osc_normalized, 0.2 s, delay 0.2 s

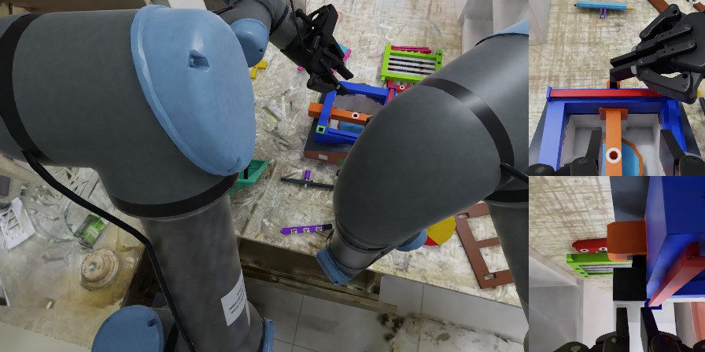R 598 -105 142, 86 -11 -50, 13 99 1, 10. L 607 27 230, -6 -71 -71, -100 8 0, 40. Camera 91 7 885, 36 21 -91, 23 -96 -13

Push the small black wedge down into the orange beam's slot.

[0.013, -0.001, -0.002, 0.003, 0.045, 0.021, 0.80, 0.000, 0.000, 0.000, 0.000, 0.000, 0.000, 0.09]
